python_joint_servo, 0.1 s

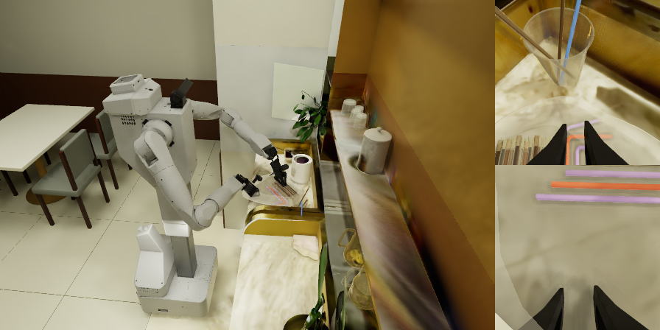R joints -38 -26 80 97 -71 -32 -39, 501 123 16, 52 40 -75, 61 -79 0, 25. L joints 56 46 -78 -91 59 28 12, 667 66 146, 43 -63 -65, -82 -58 1, 15. Torso joints -135. Base. Camera 605 -1500 1355, -8 82 -56, 99 10 0
right.servo_j([-0.667, -0.460, 1.401, 1.698, -1.244, -0.559, -0.686])
right.gripper.move(0.025)
left.servo_j([0.980, 0.809, -1.354, -1.585, 1.031, 0.482, 0.204])
left.gripper.move(0.015)
torso.move(-0.135)
base.move(0.000, 0.000, 0.000)

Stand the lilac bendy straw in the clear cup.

right.servo_j([-0.666, -0.453, 1.400, 1.692, -1.254, -0.572, -0.697])
left.servo_j([1.021, 0.811, -1.375, -1.602, 1.035, 0.629, 0.198])
left.gripper.move(0.016)
